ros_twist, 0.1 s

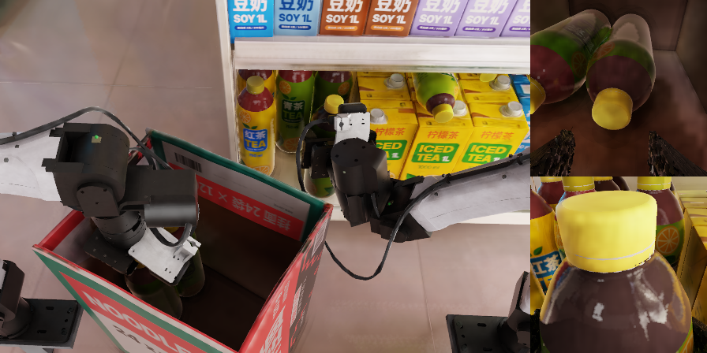R 304 -105 305, 97 20 -16, 19 -98 -6, 77. L 63 193 292, 17 9 -98, -89 43 -12, 46. Camera -267 -15 925, 60 2 -80, 4 -100 0

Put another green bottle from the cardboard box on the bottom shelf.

right_twist: {linear: {x: 0.003, y: -0.004, z: 0.000}, angular: {x: 0.05, y: -0.02, z: -0.06}}
right_gripper: {position: 0.076}
left_twist: {linear: {x: 0.000, y: 0.000, z: 0.000}, angular: {x: 0.00, y: 0.00, z: 0.00}}
left_gripper: {position: 0.046}
